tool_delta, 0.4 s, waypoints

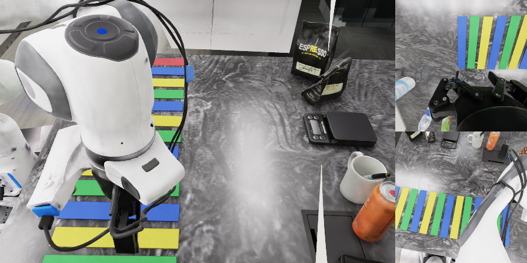R -98 499 286, -2 100 -1, -1 1 100, 86. Camera 711, 1 70 72, 100 -1 0

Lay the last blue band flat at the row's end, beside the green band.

R494502499498498501501
